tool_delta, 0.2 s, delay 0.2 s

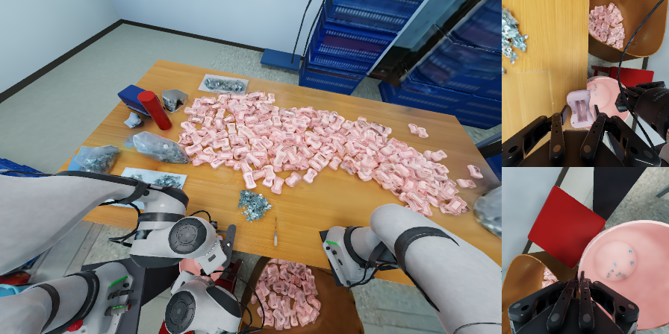R -108 782 -169, 3 100 -8, -34 9 93, 7. L -105 680 -12, 0 100 -6, -15 -6 -99, 59. Camera 699, 7 89 45, 100 -8 0

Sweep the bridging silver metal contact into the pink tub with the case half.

R500500500500500500493 L499498503503500499499
